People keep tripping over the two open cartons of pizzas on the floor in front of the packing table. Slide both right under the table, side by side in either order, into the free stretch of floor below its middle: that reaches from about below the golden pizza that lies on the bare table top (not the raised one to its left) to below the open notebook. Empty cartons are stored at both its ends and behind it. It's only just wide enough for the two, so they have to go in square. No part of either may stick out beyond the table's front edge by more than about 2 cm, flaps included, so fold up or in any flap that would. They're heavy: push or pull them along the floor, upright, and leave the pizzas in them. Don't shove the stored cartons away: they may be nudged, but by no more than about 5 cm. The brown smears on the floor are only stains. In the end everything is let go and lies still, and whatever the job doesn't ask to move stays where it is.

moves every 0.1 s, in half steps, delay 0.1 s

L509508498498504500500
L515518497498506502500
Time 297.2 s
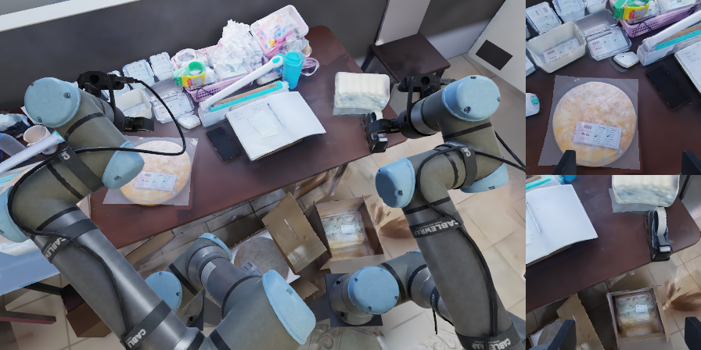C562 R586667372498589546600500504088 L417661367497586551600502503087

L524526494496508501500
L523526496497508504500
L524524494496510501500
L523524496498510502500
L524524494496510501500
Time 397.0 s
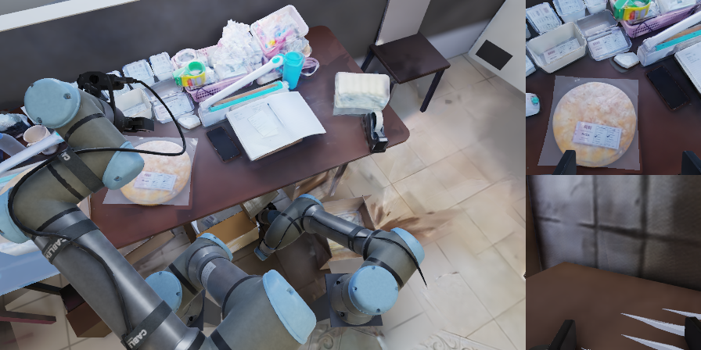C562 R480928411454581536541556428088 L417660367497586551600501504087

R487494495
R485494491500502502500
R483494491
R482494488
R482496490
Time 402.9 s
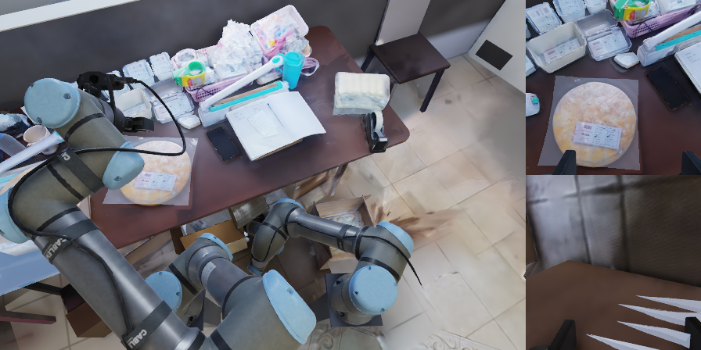C562 R468926397460581543530556423088 L417660367497586551600501504087

R483494493500502502500
R480494490
R474494489
R479496492
R475494491
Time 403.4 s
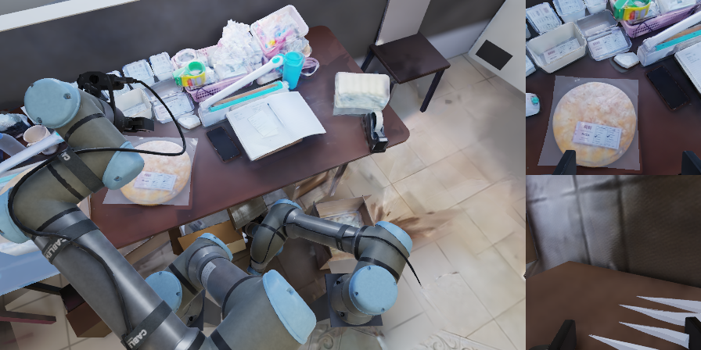C562 R467925396461581544529556422088 L417660367497586551600501504087

R472494488500502502500
R481494492
R480494490
R479492492
R479492492500500502500
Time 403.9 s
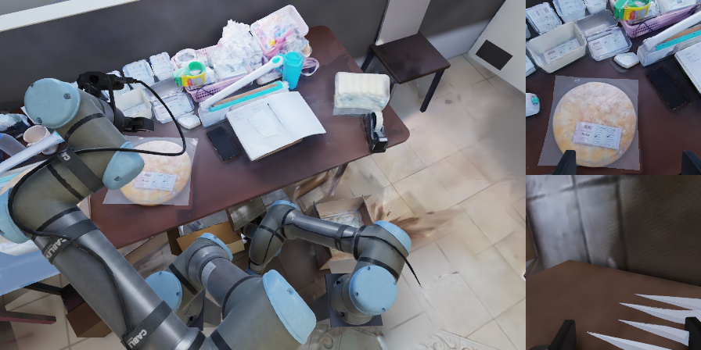C562 R465925395461581544528556422088 L417660367497586551600501504087

R483492495
R486494497
R490494498
R492494500
R493496503
R493498503
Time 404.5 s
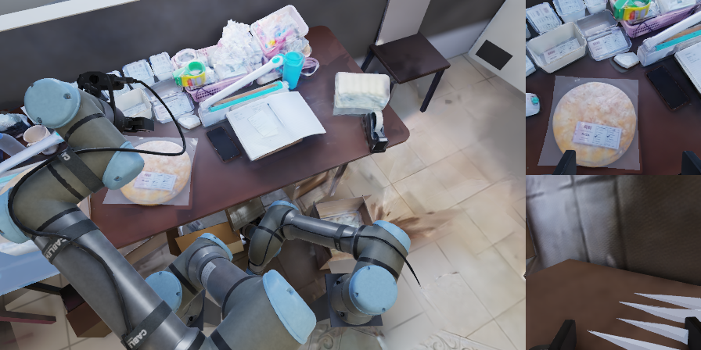C562 R464925394462581544528556422087 L417660367497586551600501504087

R495498505
R498498502
R500498502
R502498500
R504500503
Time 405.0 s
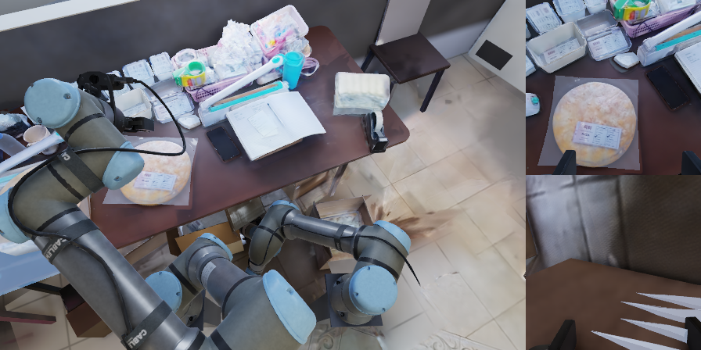C562 R464925394461581544528556422088 L417660367497586551600501504087

R506502503
R505504505
R504506503
R504506499
R504506499
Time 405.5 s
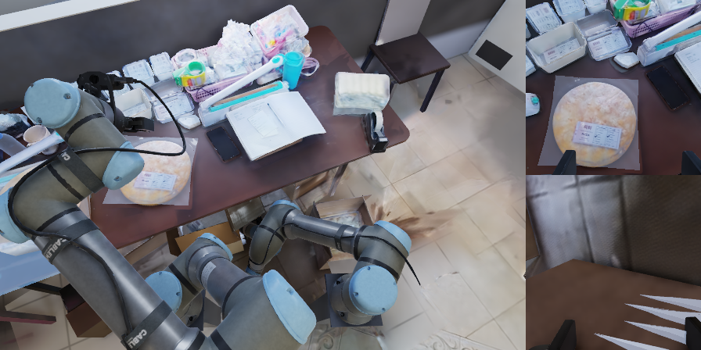C562 R464925395460580544527556422088 L417660367497586551600501504087

R504508499
R502508500
R500500500
R500500500
hold
